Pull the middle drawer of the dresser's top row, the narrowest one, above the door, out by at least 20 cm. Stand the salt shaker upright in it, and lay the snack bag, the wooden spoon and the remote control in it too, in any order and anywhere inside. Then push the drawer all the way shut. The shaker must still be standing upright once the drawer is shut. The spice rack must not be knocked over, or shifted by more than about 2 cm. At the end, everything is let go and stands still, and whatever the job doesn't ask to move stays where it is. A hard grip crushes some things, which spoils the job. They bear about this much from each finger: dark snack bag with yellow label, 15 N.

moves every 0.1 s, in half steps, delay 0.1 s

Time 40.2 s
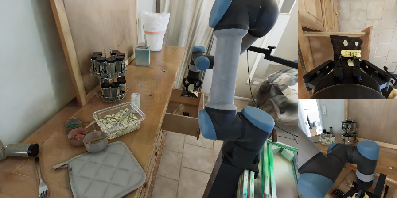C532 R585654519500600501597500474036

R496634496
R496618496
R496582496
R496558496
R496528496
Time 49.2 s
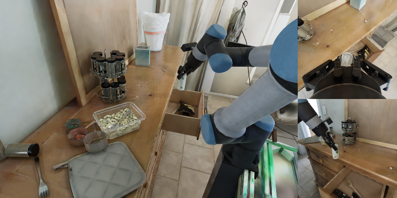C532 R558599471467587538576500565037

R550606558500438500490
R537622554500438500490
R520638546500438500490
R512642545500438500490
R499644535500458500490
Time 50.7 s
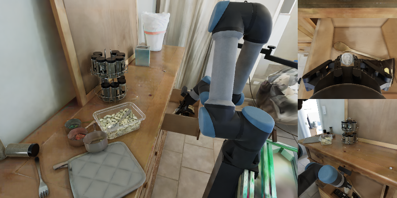C532 R561671487451586513526500596038

hold
hold
R499500499500500500521
R499500499500500500521
R499498499500500500521
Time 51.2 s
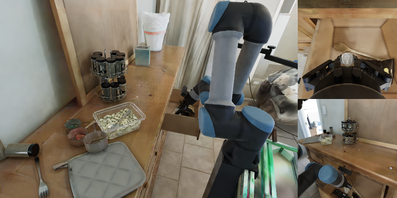C532 R561671487451586513526500596042

R500494500500500500516
R517464497
R535434492
R555398497503500508500
R565384504505500515500
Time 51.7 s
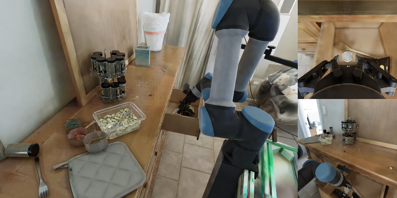C532 R565661486451586513526501597058

R581384514508500527500
R591392518509500531500
R615432516511502535500
R630464511512502534500
R643496503511502532500
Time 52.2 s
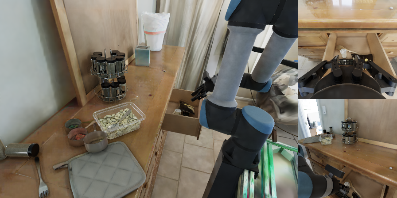C532 R588642489432571518526501596058

R642502502511500532500
R639518502509500534500
R634530504511500535500
R582574506508500524500
R534610508504500510500
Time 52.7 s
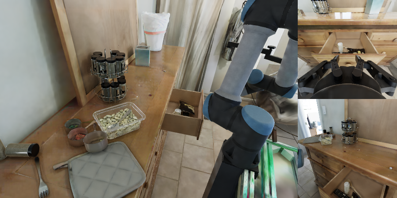C532 R617647490416550522526500597058

R472618512
R448598517
R452552513
R479522505
hold
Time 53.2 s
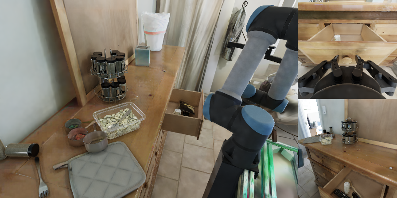C532 R610666492416550522526500597058

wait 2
R490500502
R479500505
R472500506
R469500506
R462500508
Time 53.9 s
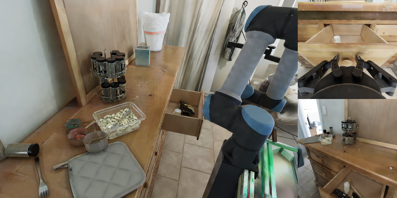C532 R607666493416550523526500597058

R452500510
R431500517
R416500522
R399500525
R396500525
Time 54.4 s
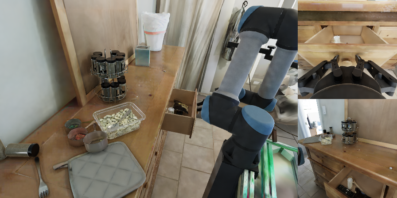C532 R592665497417550523526499597058

R393500525
R394500524
R394500524
R393500525
R395500527
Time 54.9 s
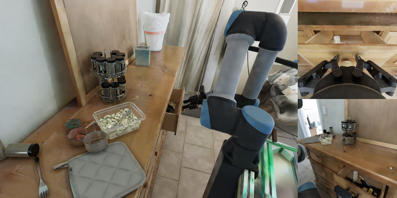C532 R569665504417550523526499597058

R395502527
R403502524
R409502521
R430500516
R447500513
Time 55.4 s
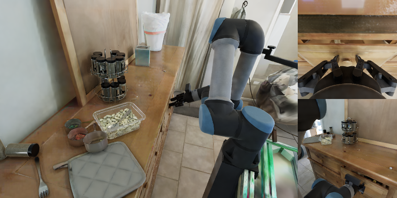C532 R548665509416550523526500597058

R470500508
R483502503
R490502502
R492502500
R494502500
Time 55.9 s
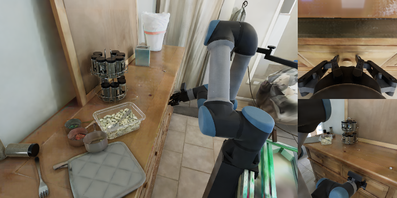C532 R544665510416550523526500597058

hold
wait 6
R521490492500500500508
R544480486500500500508
R576464478500500500519
R589458477500500500511
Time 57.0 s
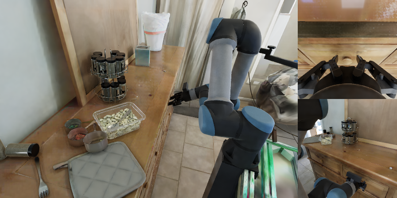C532 R550663508416550522526500597067

R591456476500500500518
R583460480500500500508
R549474489500500500508
R521488495
hold
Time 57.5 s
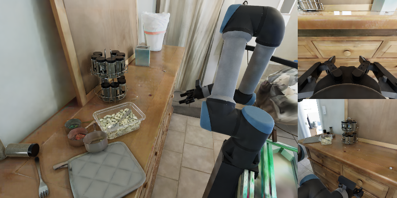C532 R565656504416550522526501597085

hold
hold
hold
hold
hold
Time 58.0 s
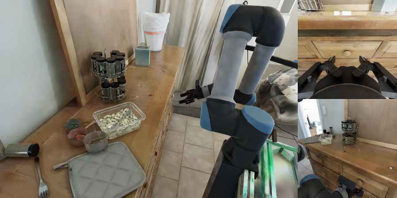C532 R565656504416550522526501597085

hold
hold
hold
hold
hold
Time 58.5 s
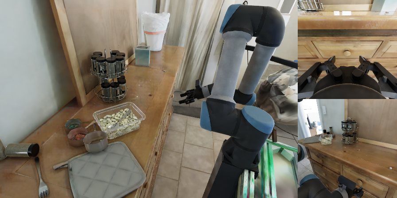C532 R565656504416550522526501597085

hold
hold
hold
hold
hold
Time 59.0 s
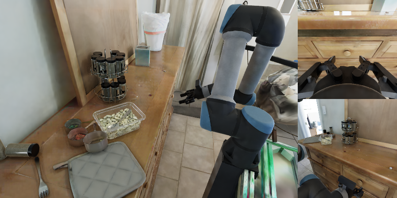C532 R565656504416550522526501597085

done
